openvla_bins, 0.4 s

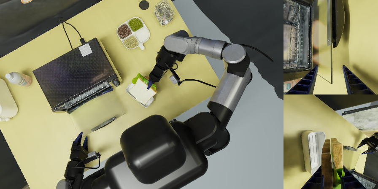R 42 -37 1184, -31 71 63, -44 48 -76, 27. L -310 222 1276, 14 -80 59, 30 60 74, 51. Camera 1347, 0 -8 -100

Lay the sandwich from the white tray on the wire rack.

88 153 123 125 106 157 49 128 128 128 128 128 128 124
